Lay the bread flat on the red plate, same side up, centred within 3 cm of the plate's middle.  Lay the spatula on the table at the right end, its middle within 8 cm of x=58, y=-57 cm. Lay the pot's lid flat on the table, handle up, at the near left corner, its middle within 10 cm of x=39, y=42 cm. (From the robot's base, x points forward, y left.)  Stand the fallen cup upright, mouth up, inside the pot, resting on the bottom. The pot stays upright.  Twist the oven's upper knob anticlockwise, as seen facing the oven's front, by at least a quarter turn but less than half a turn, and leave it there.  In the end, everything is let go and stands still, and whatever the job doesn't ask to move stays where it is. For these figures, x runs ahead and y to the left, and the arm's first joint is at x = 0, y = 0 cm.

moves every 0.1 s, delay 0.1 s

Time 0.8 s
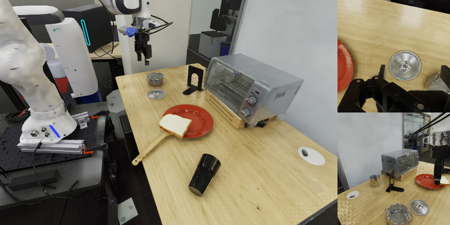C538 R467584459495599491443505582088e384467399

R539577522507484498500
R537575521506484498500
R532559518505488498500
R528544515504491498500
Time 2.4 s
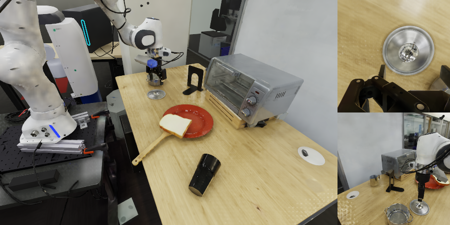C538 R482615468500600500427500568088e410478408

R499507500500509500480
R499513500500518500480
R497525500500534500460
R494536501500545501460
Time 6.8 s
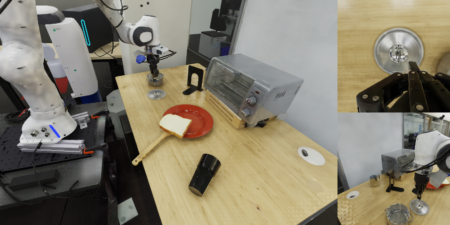C538 R478613473501600498467502594000e407477411

R503507498501498501514
R506512493502498501513
R509522488503498501525
R511531485504498501515
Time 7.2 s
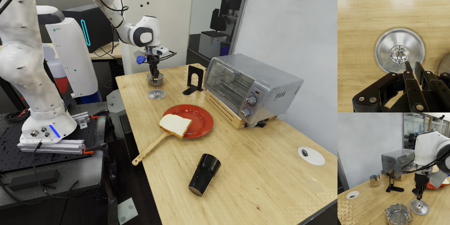C538 R479614471501600498467502594014e408478411

R508537489504498501514
R504541494503499501505
R501538499
R501534502
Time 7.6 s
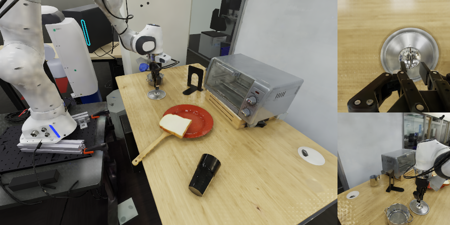C538 R481624467499600499466501594028e413481412

R502525503
R504517503
R505510503
R505505503502499498500
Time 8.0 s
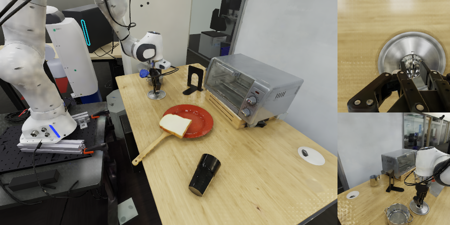C538 R480631467498600499466500594028e417484413

R504503503502499498500
R504502503
R503502502
R503503502
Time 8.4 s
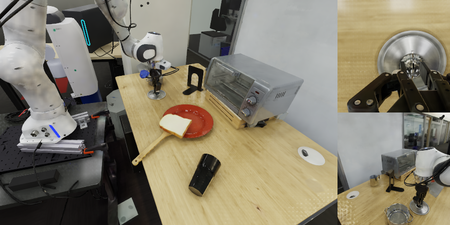C538 R481631468498600500466500594028e418485413

R502503501
R501503501
hold
hold
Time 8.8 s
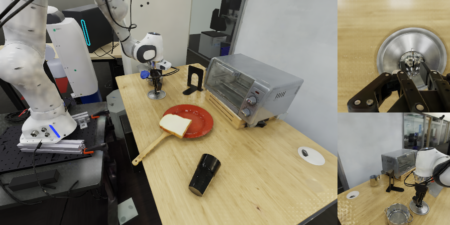C538 R482631468500600501465499594028e418485414

hold
R498501500
R498501500
R498501500
R498501500
R498501499
R498501499
R498501499500500500472
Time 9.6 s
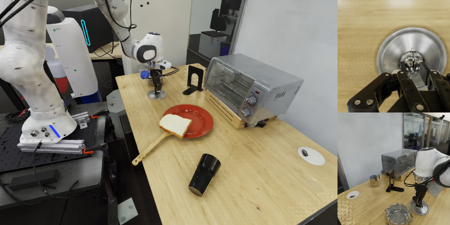C538 R482631468500600501465499594028e418485414

R498501499500500500472
R498501499500500500474
R500499500500500500485
R502497500
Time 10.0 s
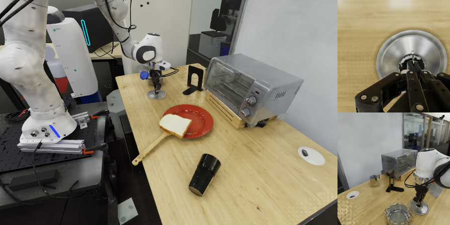C538 R481632468500600501465499594004e418485414

R502497500
R502497500
R502497500
R502497500
R502497500
R501497501
R501497501
R500497501
R500498500
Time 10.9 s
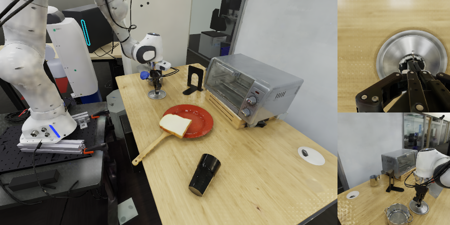C538 R481632468500600501465499594003e418485414

R499498500
R499498500
R499499500
R499499499
R498499499
R498499499
R498499499
R498500499
R498496499
R498493499
R493481501
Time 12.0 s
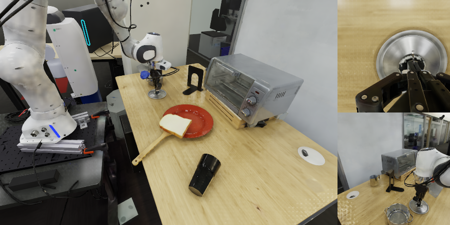C538 R482631468500600501465499594003e417485414

R489470502
R472462507
R456457510
R439462519
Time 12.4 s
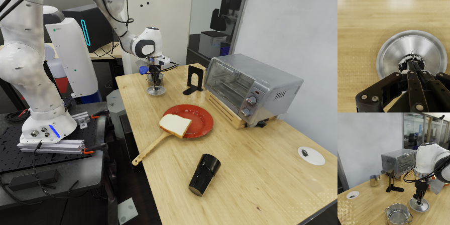C538 R479624470500600501464499593003e413481412

R429469526
R425481538
R426490547499504499497
R434500556500504500497
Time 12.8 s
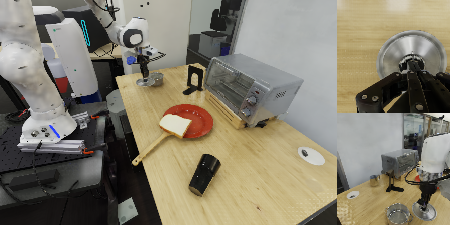C538 R460615480499600501462499593003e402475411

R442506562500504500497
R457515563499503499497
R469524566499503499497
R483537557499503500497
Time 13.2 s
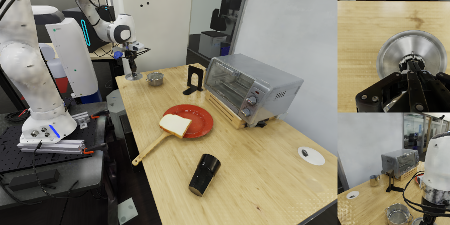C538 R441614497500600502462499593003e398475416

R492548548499503500497
R501549532499504500497
R506547522500504500497
R508536516501503499497
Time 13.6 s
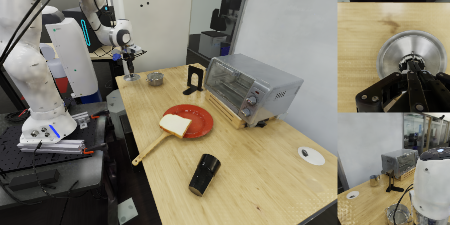C538 R435624508499600500463500593003e402481425

R508526513501503499497
R507516512502503498497
R506511511502503498497
R505508510502502498497
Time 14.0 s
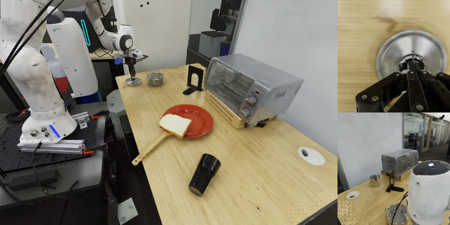C538 R436629509498600499463500593003e406485429

R504508509502502498497
R504508509501502498497
R504509508501502498497
R503508507
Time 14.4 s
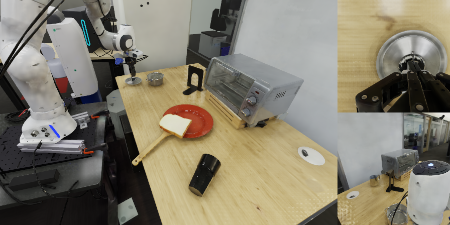C538 R437629510499600500464500593003e406486429

R502507505
R502504503
R501501501
hold
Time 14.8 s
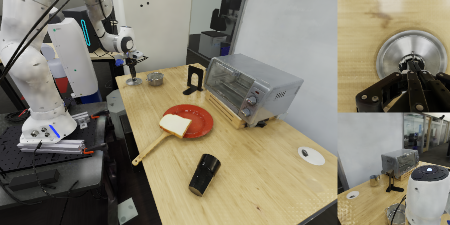C538 R437632511500600501465499594003e407487431

hold
R500498499
R499498499
R499499499
R499499499
R500499498
R500499498
R500499498
R500498498500500500517
R500498498500500500517
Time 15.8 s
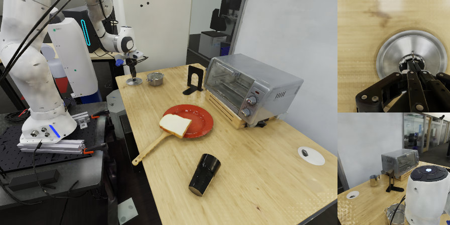C538 R437632512500600501465499594004e407488431

R500492498500500500516
R500485498500500500506
R501470493500501500500
R501458487500503500500
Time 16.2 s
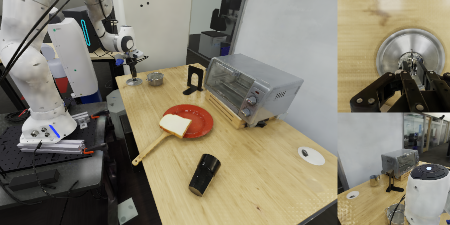C538 R438630512501600501465499594020e406486430

R506455465500512501506
R509457444500520502506
R514465422500531502512
R516471408501540502507
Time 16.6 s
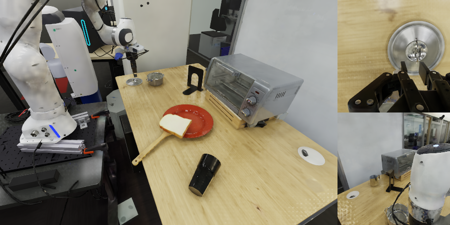C538 R442619506502600502477498597027e401480423

R518477401501545501512
R518480400503548500507
R518484402504549500513
R518487403504550500507
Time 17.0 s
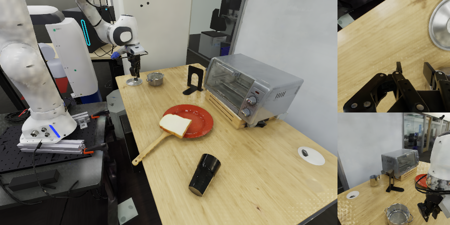C538 R451613479502600502521498598042e394472409

R519488405504550500511
R520489406505550500506
R520490407505550500507
R520491408505550500500
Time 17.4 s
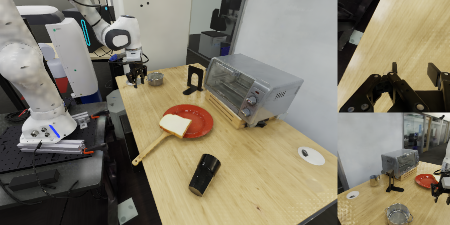C538 R458610451503600503566496575054e386467399

R521493409505550500500
R522495410505550500500
R522497411506549500500
R523499412506549500500
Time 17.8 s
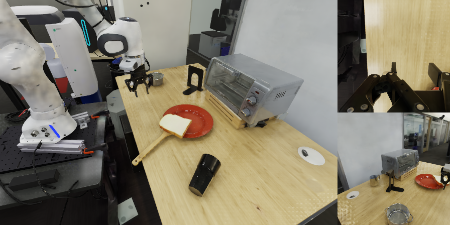C538 R466609423505600505594494534056e382466391

R524500412506550501500
R525501412506550501500
R526505413506550502500
R530509413506550502500
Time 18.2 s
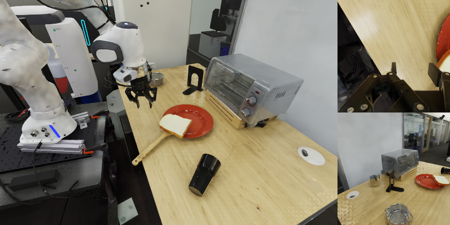C538 R473608395507599508599494484056e382466387

R531514415506545503500
R533518417505541504500
R528518433504530504500
R523517450503521504500
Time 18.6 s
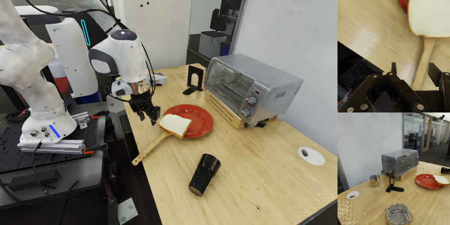C538 R480609370511599509582496443056e389467385

R516514473502511503500
R510510489502506503500
R506507497502503502500
R504504500502502502500
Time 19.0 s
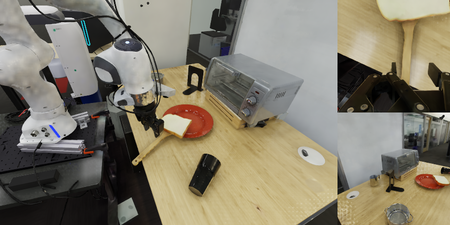C538 R484612360511599508574498433056e396469384

R503503500502502501500
R503503501502502501500
R502503500
R501503500
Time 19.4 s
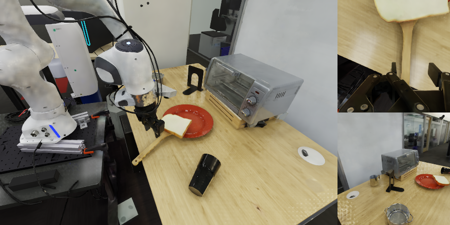C538 R484612360510599509573499432056e397469384

R501503500
hold
hold
hold
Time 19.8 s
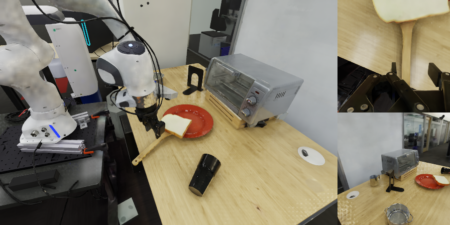C538 R484613360509599510572500431056e398470384

hold
hold
hold
hold
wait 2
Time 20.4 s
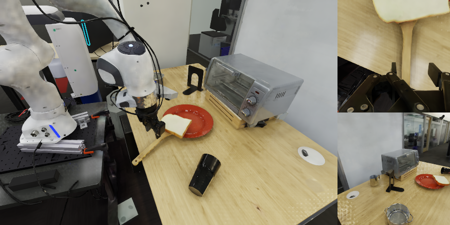C538 R485613360509599510573500431056e399470384

hold
R499507500500500500495
R499516500500500500495
R498533501500500500490
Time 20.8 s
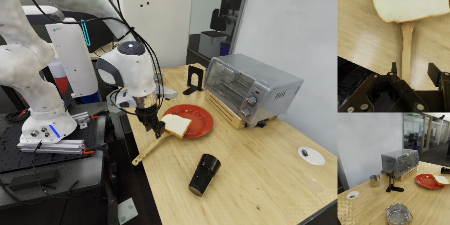C538 R484614361510599510573500432053e399470384

R498548500499501500494
R499552498498501500495
R500550496
R502537494
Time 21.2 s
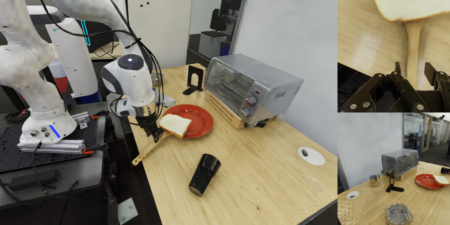C538 R483624362510599512572501431044e407473384

R505525494
R506513494
R506506494
R505503495
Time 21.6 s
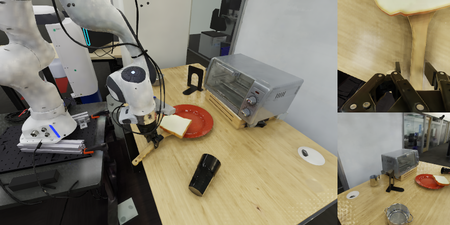C538 R483631362509599512572502431044e414477384

R503502495
R502503496
R502503496
R502503497
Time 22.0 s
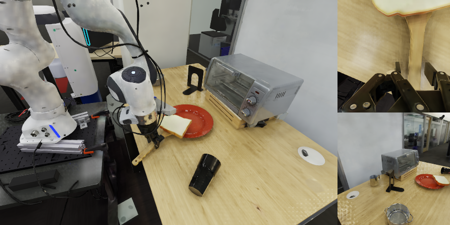C538 R484631361509599511572501431044e414477384

R501503498
R501502499
hold
hold
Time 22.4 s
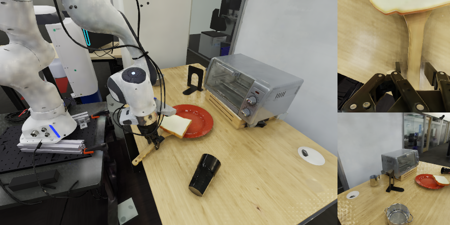C538 R484632361510599510572500431044e415478384

hold
hold
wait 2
R499499500500500501460
R499499500500500501460
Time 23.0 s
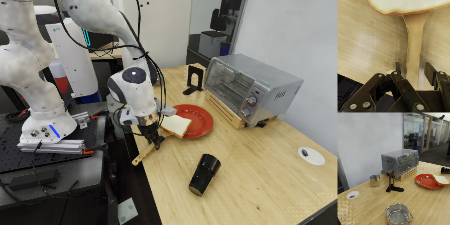C538 R484632361510599510572500431043e415478384

R499499500500500501460
R499499500500500501469
R499499500500500501479
R499499500500500501480
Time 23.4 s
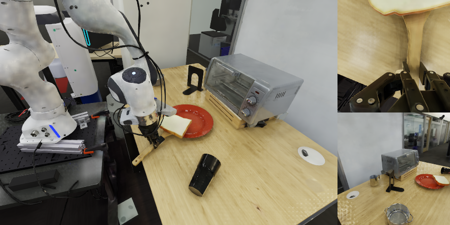C538 R484632361510599510572500431021e415478384

R499496501500500501480
R499493501
R504487506
R509481511499501502490
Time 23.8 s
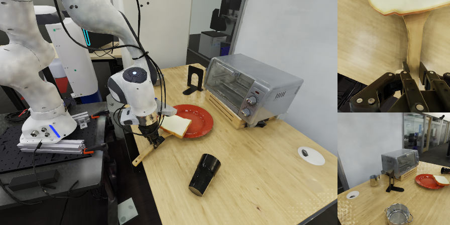C538 R484632360509599509573500432021e415478384

R518477521497502504490
R526476529495503506490
R530478535493504507490
R533481536492504508490
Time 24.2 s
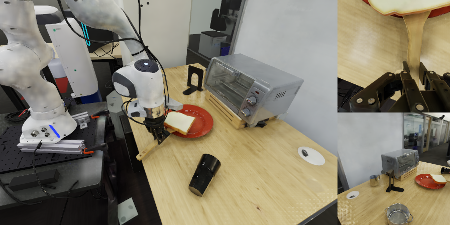C538 R490627365505600505573500431021e414477387

R530486531490504510490
R527492525488503511490
R523495517486503513490
R520497513486502513490
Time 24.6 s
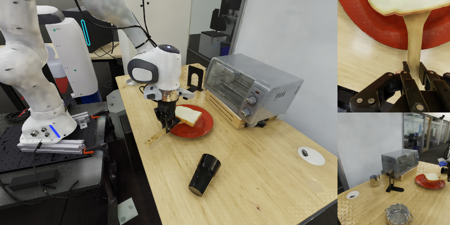C538 R498622375495600496571501430021e415478393

R516494508486502513490
R514490506487501512490
R511485504487501512490
R510482504488501511490
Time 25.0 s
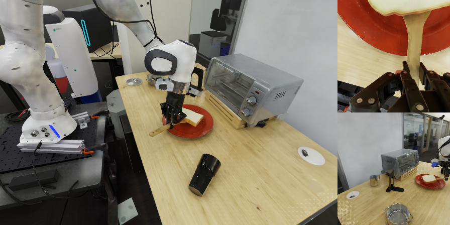C538 R501620378482597483570501429021e420482399

R507482502489500510490
R505483500490500509490
R499488495493500506490
R493493491495500504490
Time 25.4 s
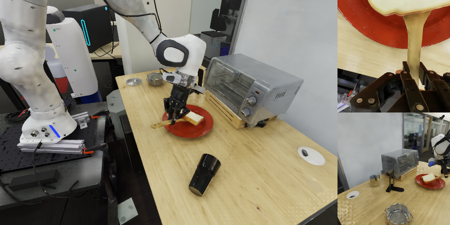C538 R502614377472592473570501429021e422484402

R486497485497500502490
R479498482
R472499479
R467498479
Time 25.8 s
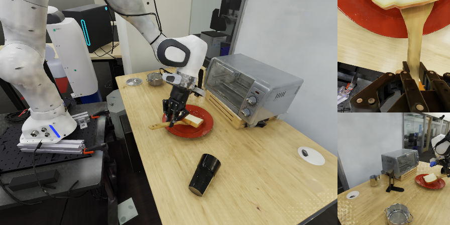C538 R499613371469590469569500428021e422484402

R466496479
R464495480503499498490
R464494480504498497490
R463493480505498497490
